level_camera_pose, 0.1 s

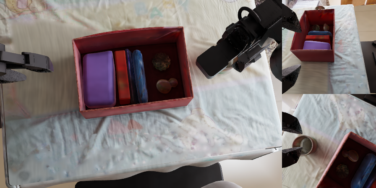R 217 868 260, 0 100 2, -60 -2 80, 32. L -219 762 194, 49 87 6, -86 50 -10, 75. Camera 1014, 0 98 19, 100 0 0
R554717315500600502440498580032 L445690298549587506414550490075

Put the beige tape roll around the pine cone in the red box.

R563724315500600501452499588036 L445691298549587506414550490077
